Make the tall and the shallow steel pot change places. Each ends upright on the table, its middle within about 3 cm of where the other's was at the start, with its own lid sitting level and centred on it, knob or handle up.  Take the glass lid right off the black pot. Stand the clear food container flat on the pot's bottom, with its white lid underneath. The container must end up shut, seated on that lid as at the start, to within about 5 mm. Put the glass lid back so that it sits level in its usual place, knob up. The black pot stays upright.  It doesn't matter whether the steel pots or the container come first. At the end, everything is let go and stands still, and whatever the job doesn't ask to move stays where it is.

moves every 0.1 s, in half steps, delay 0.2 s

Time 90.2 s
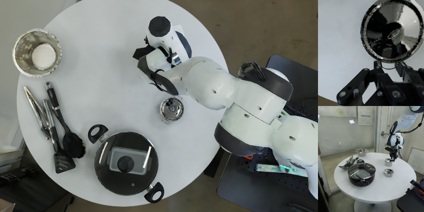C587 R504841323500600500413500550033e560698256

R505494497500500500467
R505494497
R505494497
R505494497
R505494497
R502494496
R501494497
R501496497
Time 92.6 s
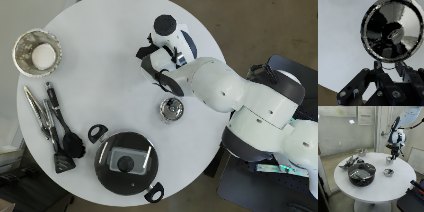C587 R510832321499600500414499550033e564689253

R639490456
R641488455
R639486456
R635484457
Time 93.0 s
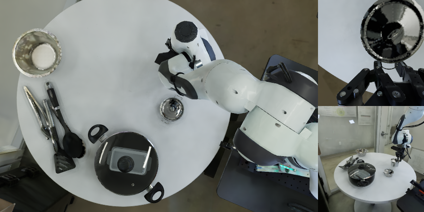C587 R533833315502600501413501550033e571680252

R632484456
R618484460
R607484464
R580496473
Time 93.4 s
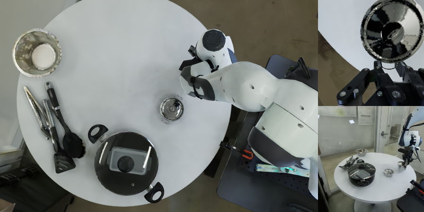C587 R552833309503600500413502550033e577675253

R558510480
R527528491
R507542500
R495544508
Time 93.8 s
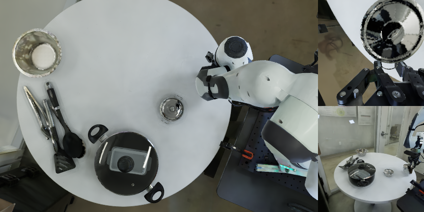C587 R564835304501600500413501550033e582672256

R492546514
R490538518
R486528520
R485520521
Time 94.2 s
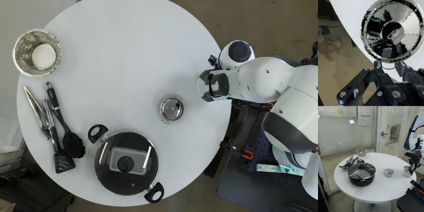C587 R566838303501600500413501549033e582674260

R483516519
R483514519
R483514519
R487514517500502500540
